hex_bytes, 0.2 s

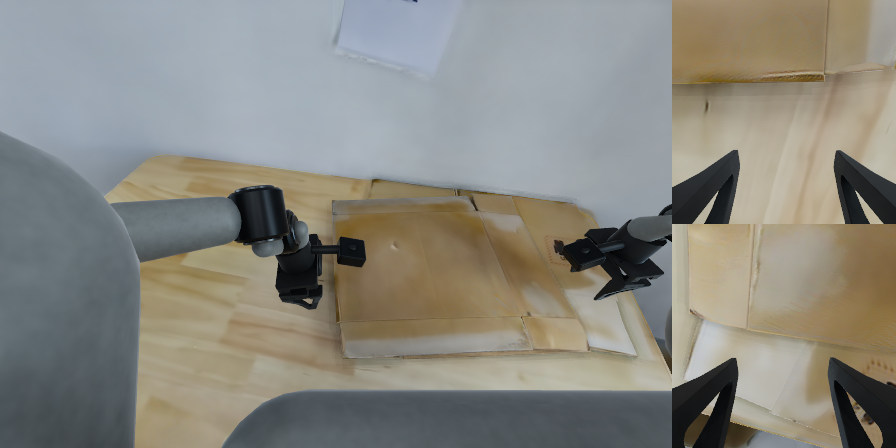R 474 511 346, -11 99 -2, -20 -1 98, 59. L -37 514 326, 21 98 0, 2 -1 -100, 60. Base. Camera 611, 1 72 69, 100 -1 0

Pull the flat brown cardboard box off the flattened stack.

7D381380F7E481085A55982280081C7FD80980253F800800800
